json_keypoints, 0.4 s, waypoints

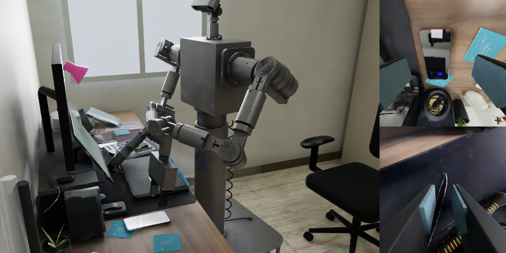R 430 -254 21, 52 -46 -72, -67 -74 0, 21. L 407 237 105, 16 -1 -99, 9 100 0, 81. Base. Camera 854 1206 766, -48 -81 -34, -86 51 0
{"right": {"points": [368.3, -198.8, 107.4, 443.9, -238.9, 20.8, 416.4, -269.7, 20.8]}, "left": {"points": [387.2, 238.4, 223.3, 411.4, 287.1, 104.9, 402.3, 186.4, 104.9]}, "base": [0.0, 0.0, 0.000]}

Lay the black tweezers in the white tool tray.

{"right": {"points": [381.2, -186.2, 106.2, 452.5, -236.1, 21.1, 422.6, -262.3, 20.8]}, "left": {"points": [387.2, 238.1, 222.8, 411.4, 287.1, 104.5, 402.5, 185.9, 104.4]}, "base": [0.0, 0.0, -0.001]}
